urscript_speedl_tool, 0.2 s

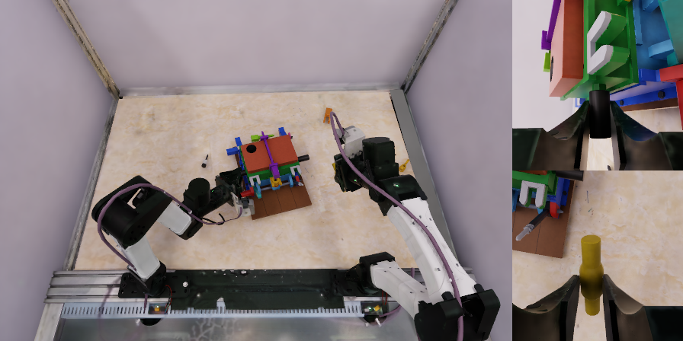R 212 769 419, -30 68 67, 91 -1 41, 22. L -77 864 480, 76 19 63, 9 92 -39, 19. Camera 945, -3 87 49, 100 3 0

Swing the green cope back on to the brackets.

speedl(in_tool([0.000, 0.000, 0.000, 0.00, 0.00, 0.00]), a=5) # right
rq_move(255) # right
speedl(in_tool([0.002, -0.003, 0.000, -0.02, 0.00, -0.03]), a=5) # left
rq_move(200) # left
